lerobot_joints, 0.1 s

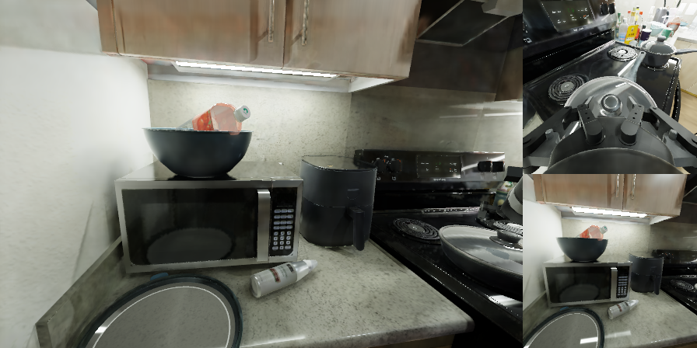R joints -234 -89 147 -200 -102 10, 343 -327 197, 29 -74 -60, -93 -36 0, 66. Camera 178 456 417, 88 -43 -22, -43 -90 3
{"j1.pos": -233.7, "j2.pos": -89.2, "j3.pos": 147.1, "j4.pos": -199.9, "j5.pos": -102.0, "j6.pos": 9.5, "grip.pos": 78}

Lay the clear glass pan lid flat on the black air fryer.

{"j1.pos": -234.6, "j2.pos": -85.6, "j3.pos": 146.6, "j4.pos": -203.0, "j5.pos": -101.1, "j6.pos": 8.7, "grip.pos": 78}
